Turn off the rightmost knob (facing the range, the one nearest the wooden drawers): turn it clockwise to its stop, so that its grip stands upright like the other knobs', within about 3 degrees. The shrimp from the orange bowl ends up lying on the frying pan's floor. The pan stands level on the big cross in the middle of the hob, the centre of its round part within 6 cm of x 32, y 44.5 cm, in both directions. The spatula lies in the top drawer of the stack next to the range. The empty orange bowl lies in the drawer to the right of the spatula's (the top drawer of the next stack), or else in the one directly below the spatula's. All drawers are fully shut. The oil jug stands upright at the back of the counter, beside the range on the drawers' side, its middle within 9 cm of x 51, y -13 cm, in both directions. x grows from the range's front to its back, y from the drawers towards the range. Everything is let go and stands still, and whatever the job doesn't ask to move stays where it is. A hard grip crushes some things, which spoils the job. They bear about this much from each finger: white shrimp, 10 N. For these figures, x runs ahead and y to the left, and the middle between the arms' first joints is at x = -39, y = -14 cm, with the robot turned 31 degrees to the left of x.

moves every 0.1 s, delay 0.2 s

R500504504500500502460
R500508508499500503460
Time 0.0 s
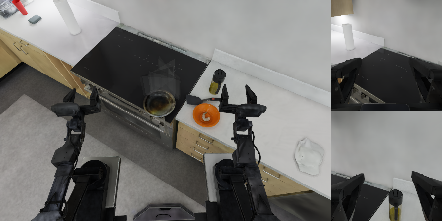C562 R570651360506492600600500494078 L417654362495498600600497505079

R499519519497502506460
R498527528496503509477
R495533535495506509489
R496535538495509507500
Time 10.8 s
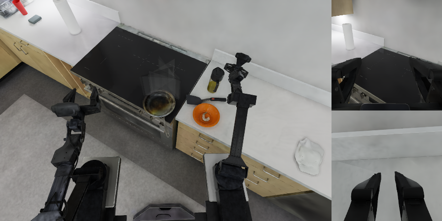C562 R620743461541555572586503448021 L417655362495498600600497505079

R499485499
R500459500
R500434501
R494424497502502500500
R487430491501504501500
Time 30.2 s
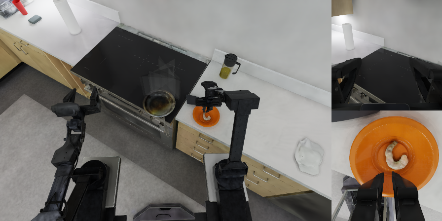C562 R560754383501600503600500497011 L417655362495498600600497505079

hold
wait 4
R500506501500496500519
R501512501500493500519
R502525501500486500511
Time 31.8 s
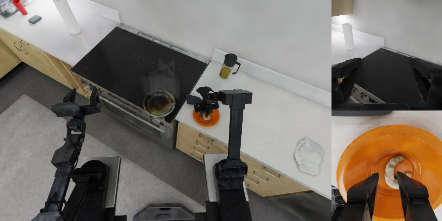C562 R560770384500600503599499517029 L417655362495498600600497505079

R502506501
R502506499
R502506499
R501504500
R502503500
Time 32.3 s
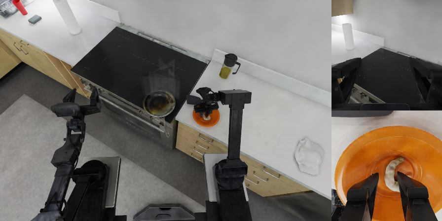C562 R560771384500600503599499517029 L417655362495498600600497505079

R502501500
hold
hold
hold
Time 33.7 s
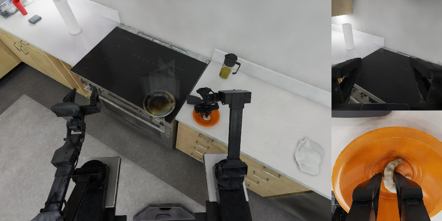C562 R561771384500600503599499517017 L417655362495498600600497505079

R500500500500500500495
hold
hold
hold
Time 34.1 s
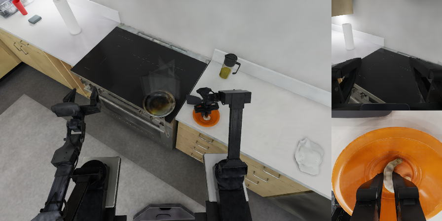C562 R561771384500600503599499517012 L417655362495498600600497505079

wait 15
R500490500
R500481500
R500465501
R500454503
R500455504
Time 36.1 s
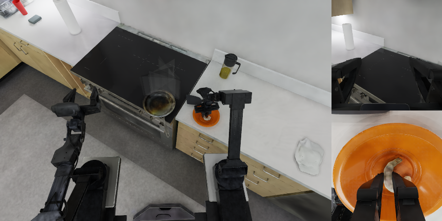C562 R561768383500600502599499517012 L417655362495498600600497505079

R500461502
R500475501
R500486502
R500492502
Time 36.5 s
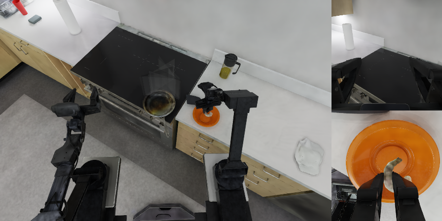C562 R561756383500600502599500517012 L417655362495498600600497505079

R500494502
R500493502
R500493502
R500495502
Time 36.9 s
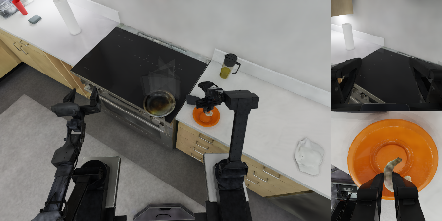C562 R561755383500600502599500517012 L417655362495498600600497505079

R500497501
hold
hold
hold
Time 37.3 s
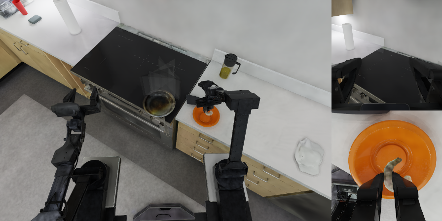C562 R561754384500600503599499517012 L417655362495498600600497505079

hold
R491500502500498500500
R483500505499495500500
R460499512499489500500
R441500517499484500500
R424502519499481501500
R418503520500480501500
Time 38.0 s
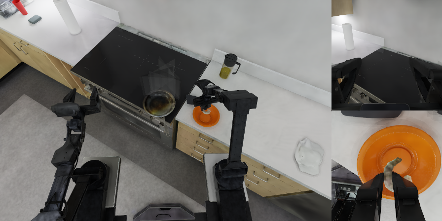C562 R551752387500600502597499526012 L417655362495498600600497505079

R417502521501481500500
R416502521502482501500
R417502521503483501500
R417501522503484502500
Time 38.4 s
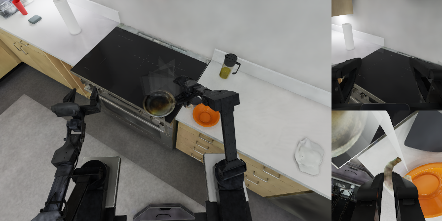C562 R523752394499600503588500547012 L417655362495498600600497505079

R422505520504486502500
R426506519504488502500
R443515514504491502500
R458522510503494502500
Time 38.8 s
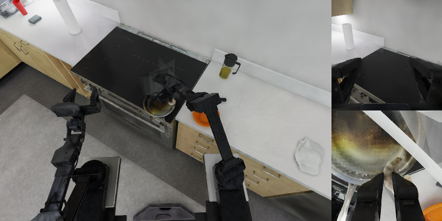C562 R497752401496600507579499561012 L417655362495498600600497505079

R476531507502497501500
R485537505
R491535502500500500500
R492529502
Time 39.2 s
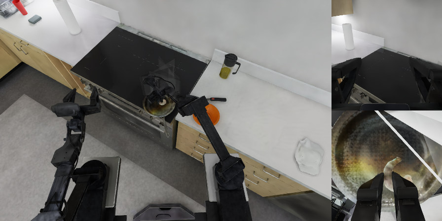C562 R488762404495600508576498565012 L417655362495498600600497505079

R492516501
R493507501
R493502500
R493501500
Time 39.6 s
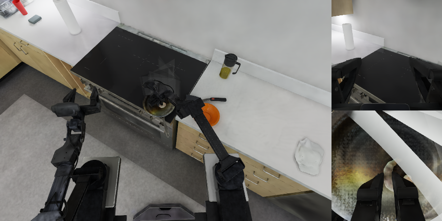C562 R488769404495600508577499564012 L417655362495498600600497505079

R493501500500500501512
R493501500500500501512
R495501500500499500508
R497500499
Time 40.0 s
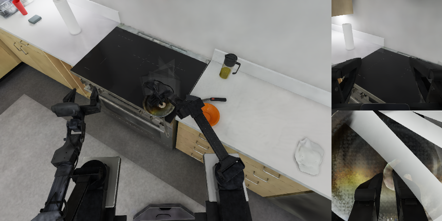C562 R487769404495600508577499564022 L417655362495498600600497505079

R498500499
hold
hold
hold
